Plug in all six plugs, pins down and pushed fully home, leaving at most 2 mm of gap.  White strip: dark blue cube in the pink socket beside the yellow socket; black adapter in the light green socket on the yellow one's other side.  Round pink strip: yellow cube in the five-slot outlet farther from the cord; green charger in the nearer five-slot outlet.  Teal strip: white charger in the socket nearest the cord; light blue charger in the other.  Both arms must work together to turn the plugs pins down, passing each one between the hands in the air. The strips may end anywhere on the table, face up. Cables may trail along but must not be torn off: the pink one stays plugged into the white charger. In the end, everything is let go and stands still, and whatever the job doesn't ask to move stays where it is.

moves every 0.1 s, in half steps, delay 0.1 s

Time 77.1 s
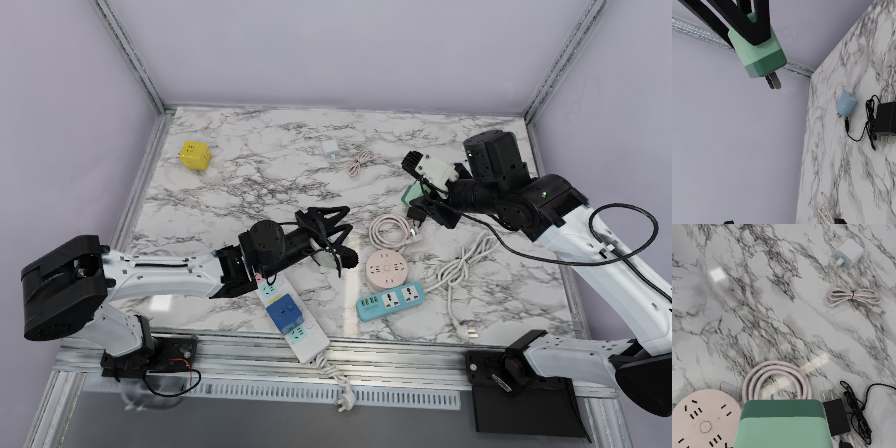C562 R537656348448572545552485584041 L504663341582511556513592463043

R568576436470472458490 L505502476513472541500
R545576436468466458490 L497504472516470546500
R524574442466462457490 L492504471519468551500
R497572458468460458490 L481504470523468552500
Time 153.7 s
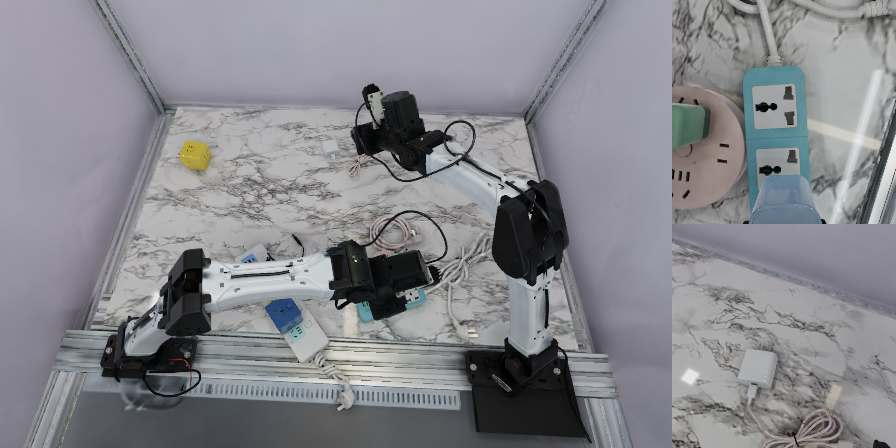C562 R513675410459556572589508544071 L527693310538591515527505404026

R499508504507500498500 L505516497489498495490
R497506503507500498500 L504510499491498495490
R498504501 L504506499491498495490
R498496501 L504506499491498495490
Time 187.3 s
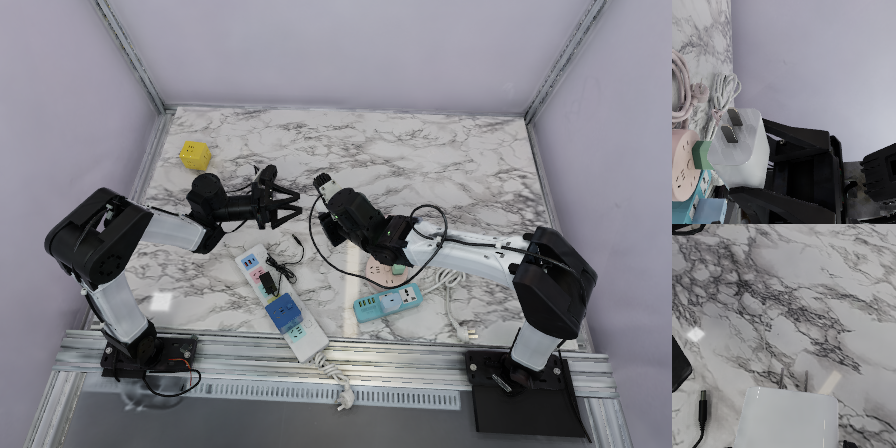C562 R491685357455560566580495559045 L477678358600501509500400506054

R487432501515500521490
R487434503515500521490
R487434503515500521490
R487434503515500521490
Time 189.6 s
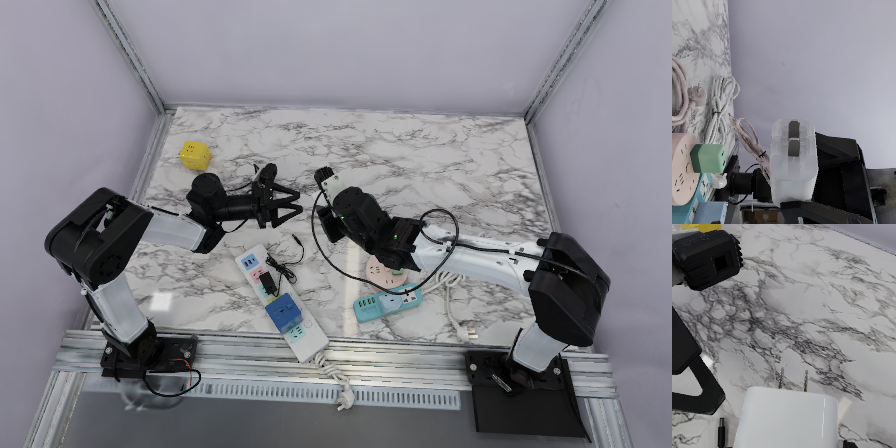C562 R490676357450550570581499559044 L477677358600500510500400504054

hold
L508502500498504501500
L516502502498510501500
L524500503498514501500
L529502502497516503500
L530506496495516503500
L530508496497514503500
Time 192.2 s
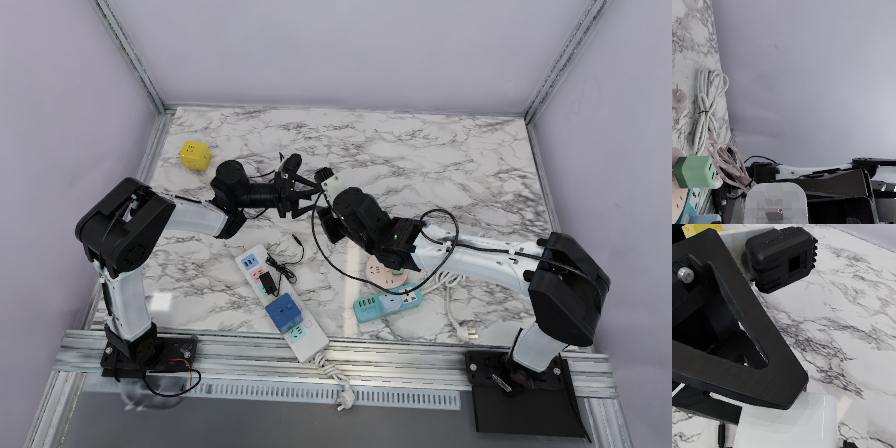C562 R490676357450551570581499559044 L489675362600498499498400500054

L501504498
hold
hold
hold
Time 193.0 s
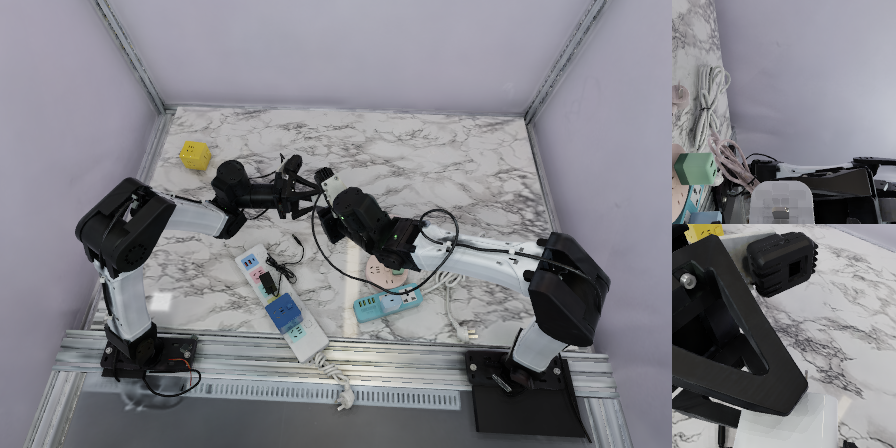C562 R490676357450551570581499559044 L489676361600499498499400501054

L500500500500500500460
L500500500500500500461
L500498500500502500474
L500498500500502500474
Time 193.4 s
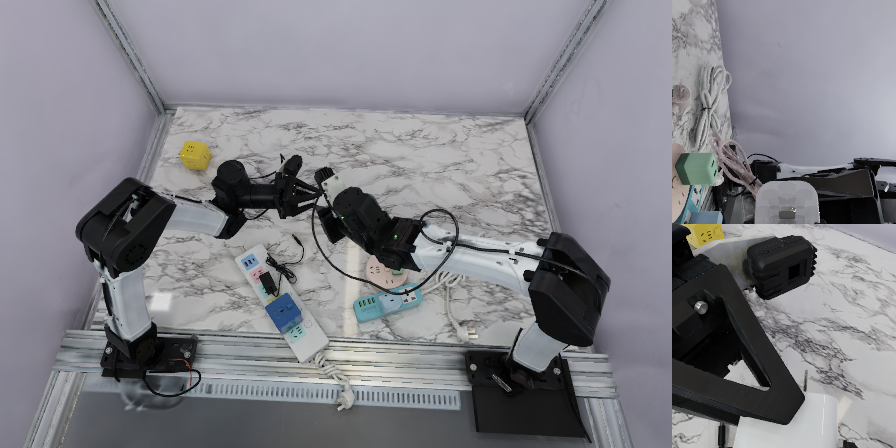C562 R490676357450550570581499559044 L489676361600499498499400501026

L500498500500502500474
R501500498500500500523
R499500498500500500523
R500500500501500498522
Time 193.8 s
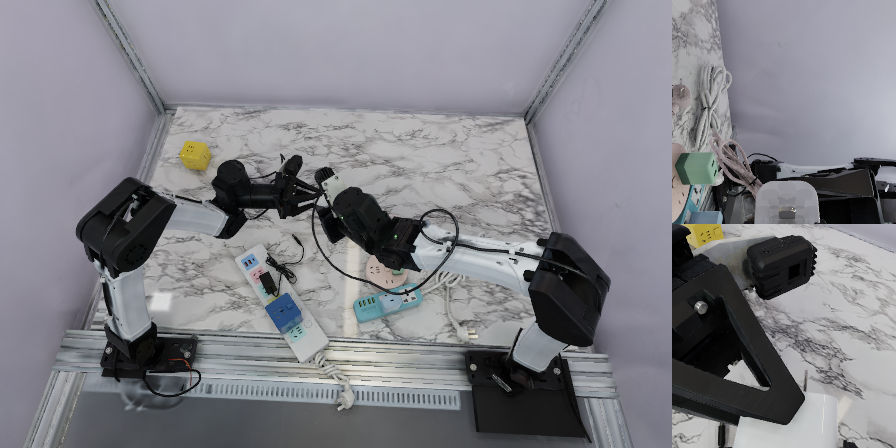C562 R490676357450551570581499559055 L489676361600499497499400502026

hold
L499496502
L499498504
R505492491500498500500 L499498502
R511484482
R520472466503496505500
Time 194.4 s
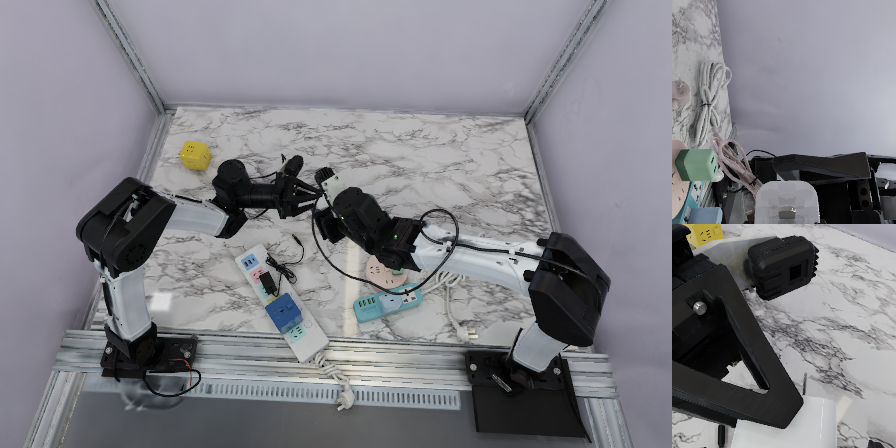C562 R490676357450551570581499559066 L489676361600499496499400502026

R530456452504494507500
R533442443507492510500
R531432442509492513500
R531438434512488503500 L502496499495500503490
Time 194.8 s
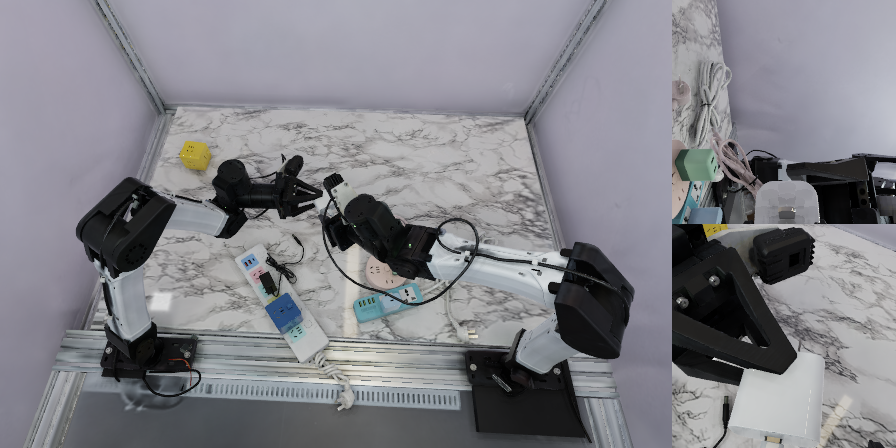C562 R495672351448549569580499561066 L489676361600499496499400502026

R531448426517484492500 L505494495489502503490
R523464442516488488500 L506494493489502503490
R523472448521488477495 L515484485479506509490
R521478454526488468495 L521474477467508514490
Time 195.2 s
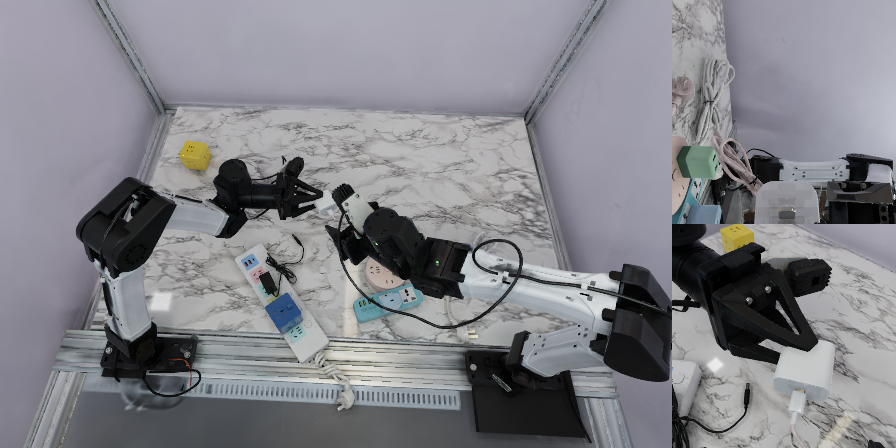C562 R498664340442545568574495567065 L489677361600501496501400506026

R524480451528486458492 L524464467458512517490
R525476449531484455495 L522454460453512518490
R527472456534484453495 L515452454450512521490
R526466460536486454500 L511458447448512523490
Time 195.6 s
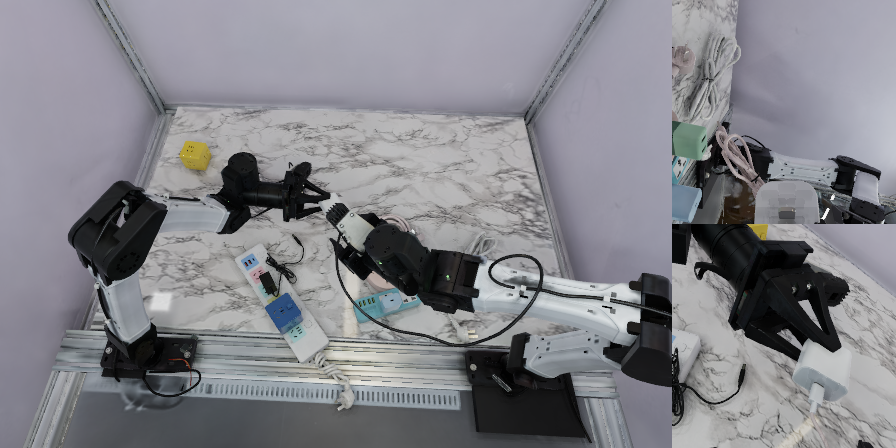C562 R499662332443546568565475572057 L493675358599507491509403524026

R524462465538484455500 L507464440445514526490
R524454467537484456500 L502464432445514526490
R521450477536486462500 L498464433447514525490
R516452486534488468500 L493466436452512524490
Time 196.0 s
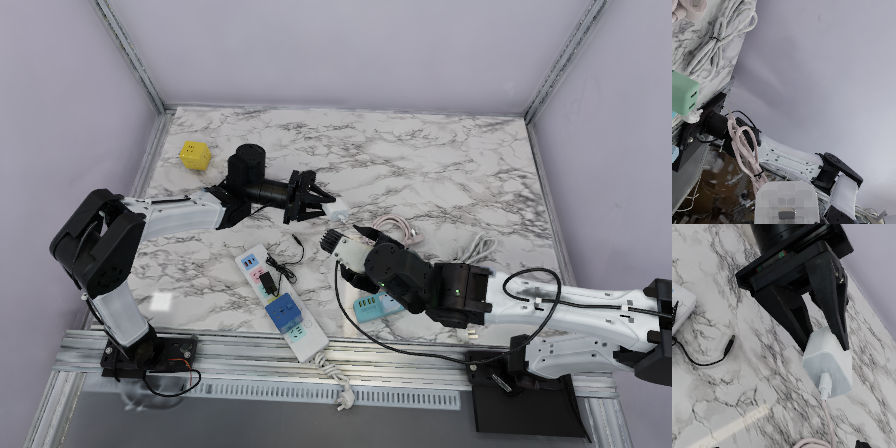C562 R502660325447549569548450572055 L496670351598516485521413545026

R513458491528490473500 L492468442459512520490
R509466496522494481500 L490474454469510514490
R505470505515498490500 L490478462477508508490
R499474512511500497500 L490478468484508506490
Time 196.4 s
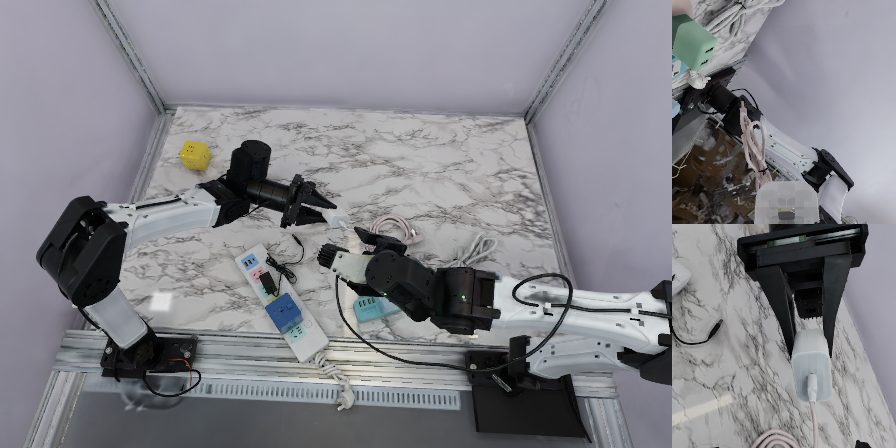C562 R503658324449548571535436569055 L496668345595522479530425559026

R495476517508502500500 L492474471489508503490
R492478521508502502500 L492468471491508502490
R488480521508502502500 L494464469492508498490
R485484525507502504500 L494462469492508498490
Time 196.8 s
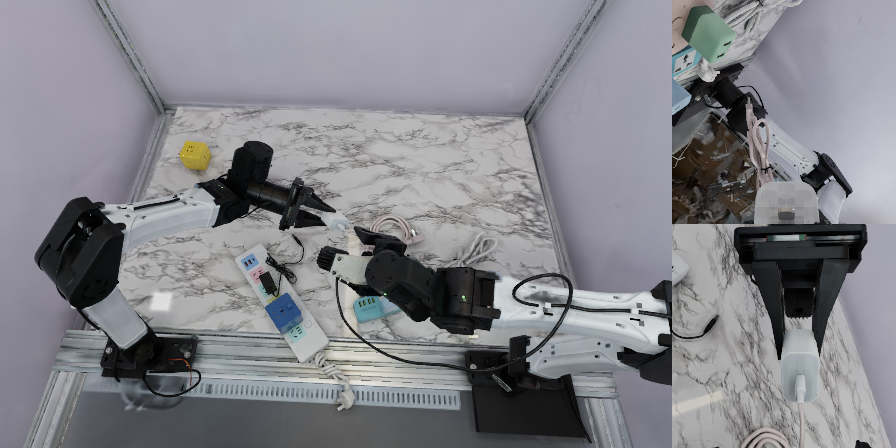C562 R504658324450548572531433567055 L495669344594525477533430564026

R481484522505502505500 L493464473495508496490
R483482516504502507500 L494466476497508497490
R486480513504502507500 L493468479499508496490
R485478508504500509500 L495466480499508496490
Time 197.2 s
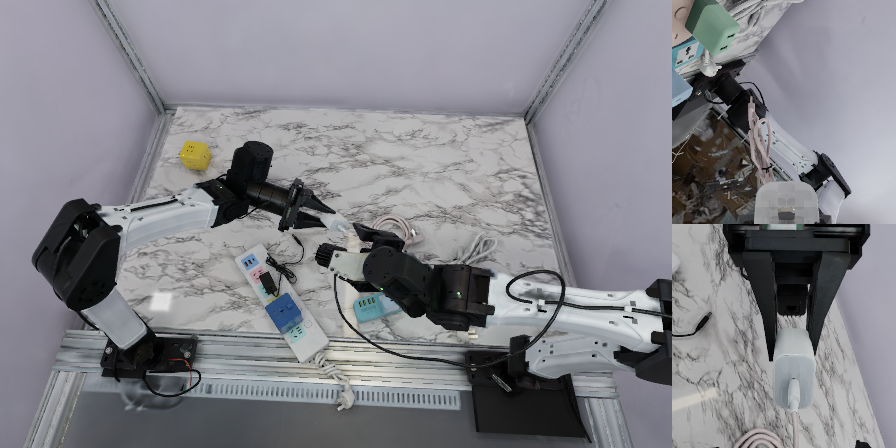C562 R503659326451548573531432566055 L495669343594525477534432565026

R487478509502500509500 L495466480500508494490
R488480507502502507500 L495466480500508494490
R490482507502502507500 L495470482502506494490
R491486504 L497480487501506496490
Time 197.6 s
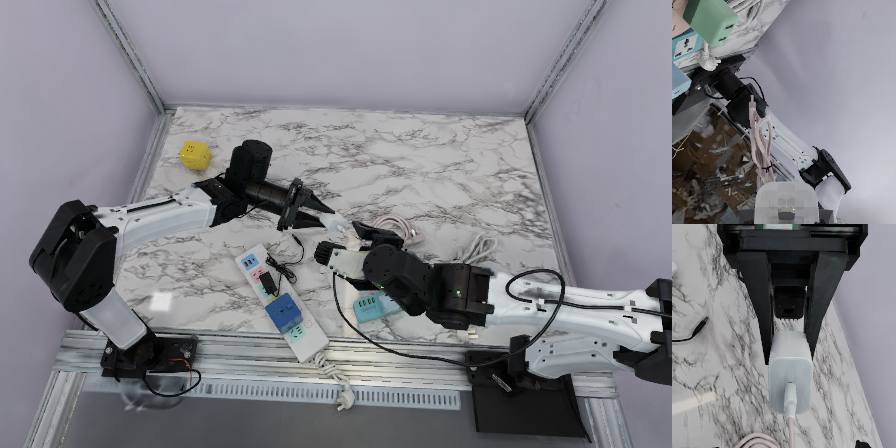C562 R503658327450547573531431566055 L495667342594524475535432565026

R495492503 L500492494
hold
L499510502
L499510502
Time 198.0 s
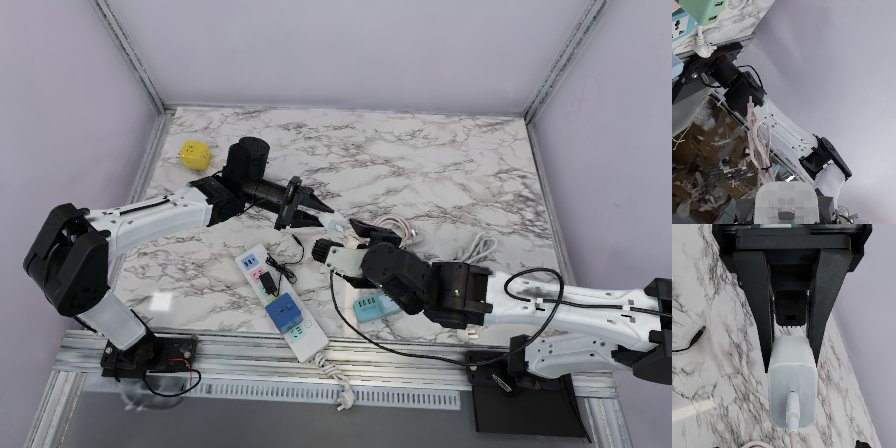C562 R501656327449545573533432565055 L494663340594522473535431564026

L501510502
L501510502
R501502513499506496500 L501510502
R499504525498512491500 L501508502
R491508531498512491500 L501508502
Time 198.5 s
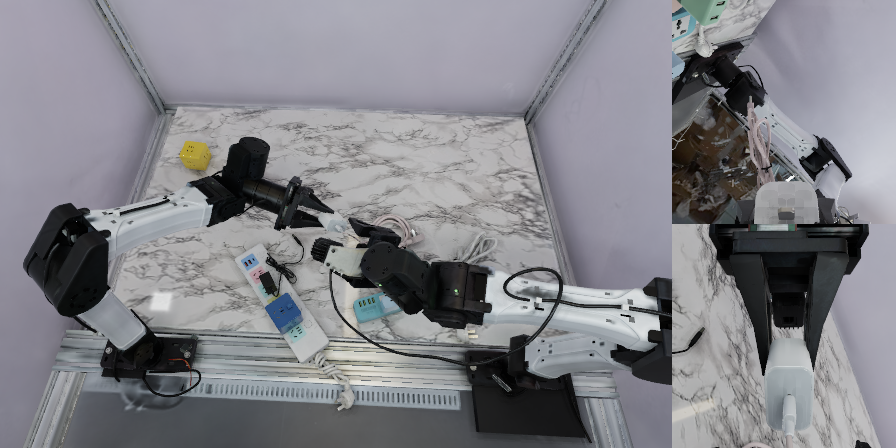C562 R501656328449545574534432565055 L494663340594522473535431564026

R491518531496512491500 L501508502
R499522518496508493500 L501508502
R500520515496506493500 L501508502
R501516513495506495500 L499508502
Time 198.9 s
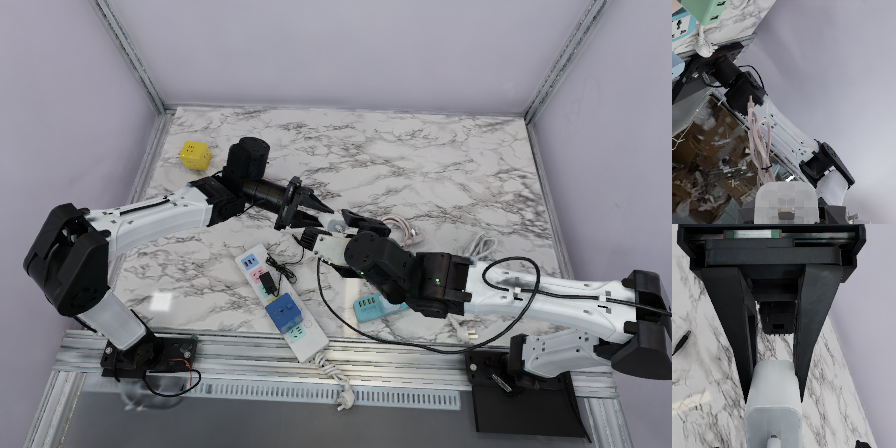C562 R498657332454546576535431563055 L494663340594522473535431564026

R499512512497506495500 L499506502
R498516514497506495500 L499504502
R501520513495504495500
R503518511495504495500
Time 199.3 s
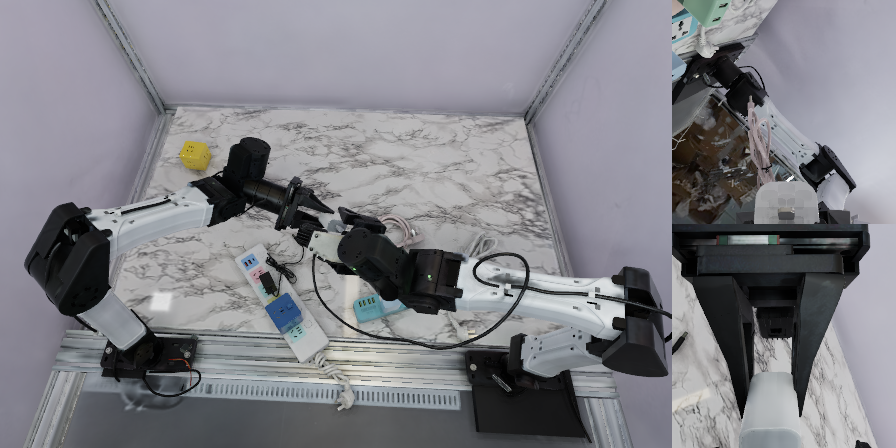C562 R496658334455547576535431563055 L494664340594523473535432564026

R500516508497504495500
R497516503497502495500
R500516500497502495500
R502512499
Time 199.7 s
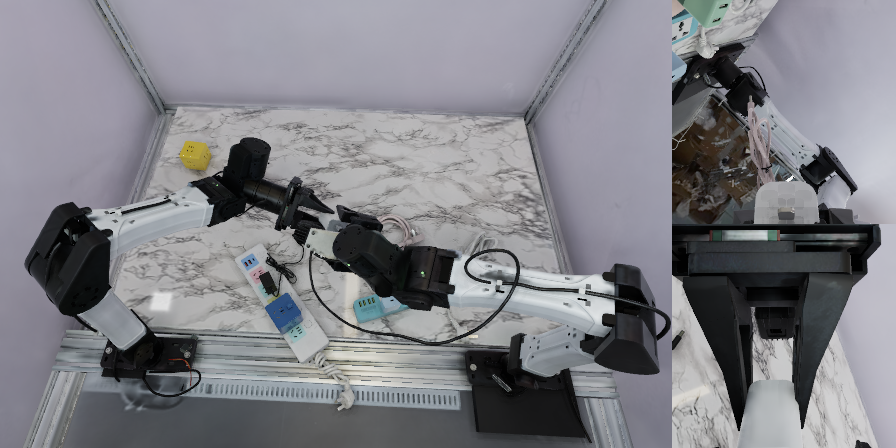C562 R496659336457548577535430563055 L494664340594523473535432564026

R505506497
R505506497
R505506497
R505506497
R505508497
R505506497
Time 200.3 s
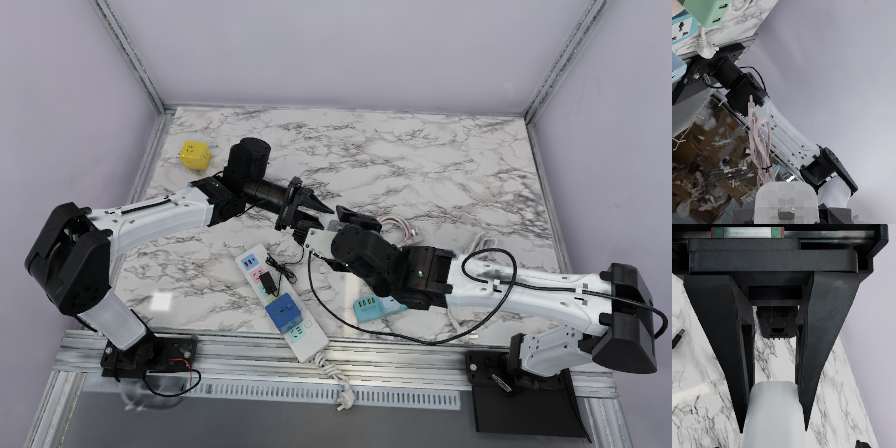C562 R495659336458548577535430563055 L494664340594523473535431564026

R504506499
R502504499
hold
hold
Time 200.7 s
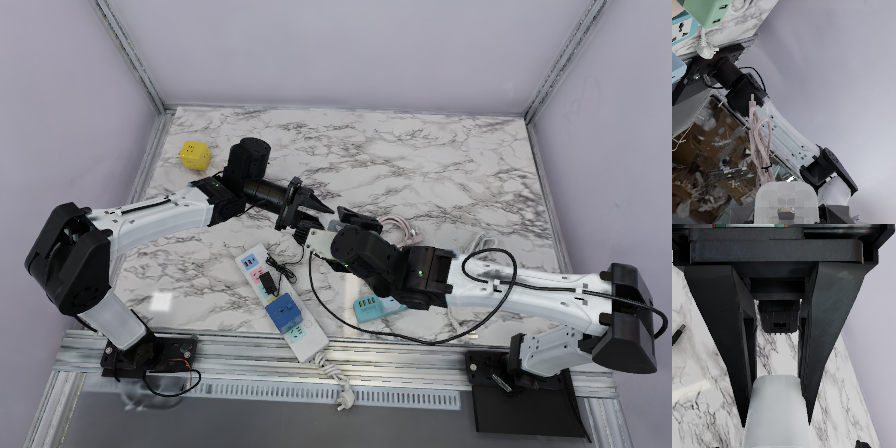C562 R496660336459549577535431563055 L494664340594523473535431564026

hold
R500500500500500500460
R500500500500500500460
R500500500500498500461
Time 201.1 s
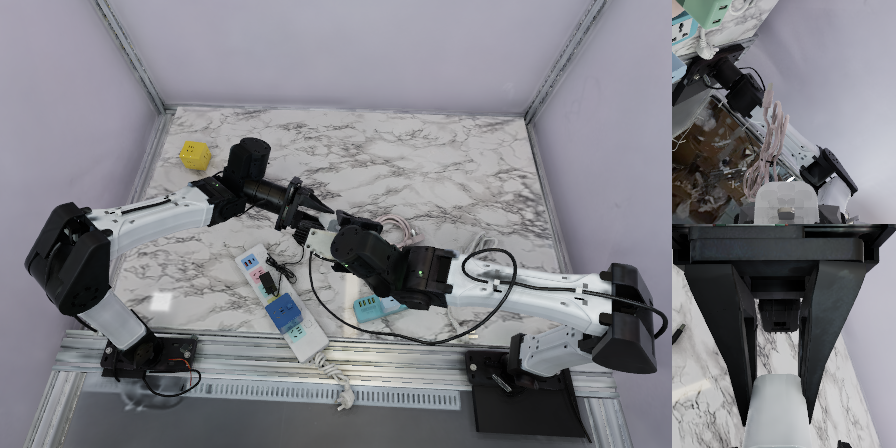C562 R496660336459549576534431563033 L494664340594523473535431564026

R501498502500500500475
R499498502500500500475
R500498500500500500475
L499502498498500499523
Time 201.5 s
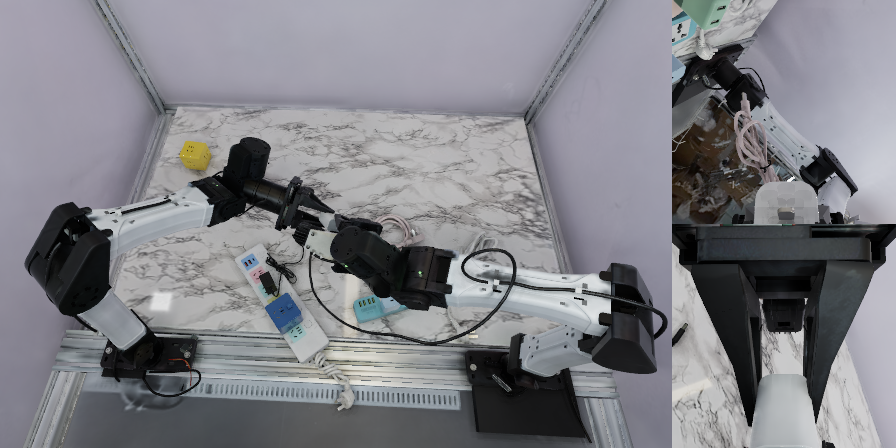C562 R496660336458550576534431564026 L494664340594523473535431563026

L498502499498500499523
L498502499498500501521
R498496499
R498496501 L502496499
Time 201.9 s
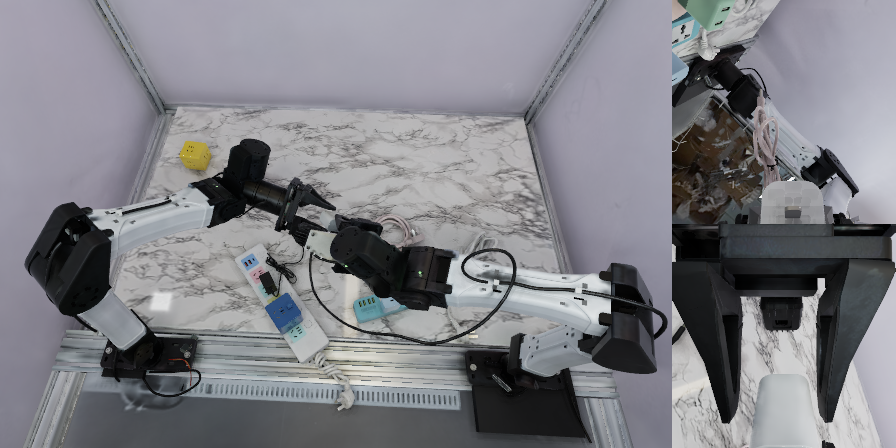C562 R496661335459550576534431564026 L494665340594523473535431564048

R498496501 L502496499
R498496501 L502496501
R498496501 L488492507500496500500
R498496501 L476488512501492498500
L456484517501488498500
L436480521503482497500
L425476539516476496506
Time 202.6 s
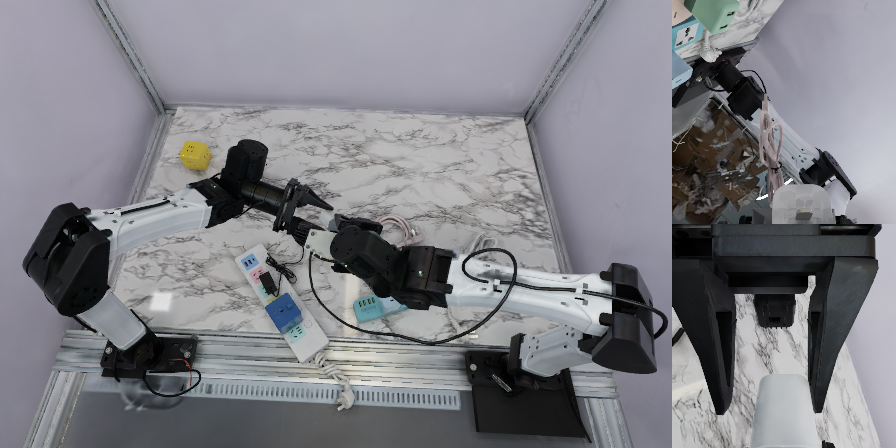C562 R496660335459550576534431564026 L492666341594523475534433566048

L423476551526472497506
L444484543525478499500
R502502501 L450502552534478503512
R502504501499498498490 L452514561539476509512
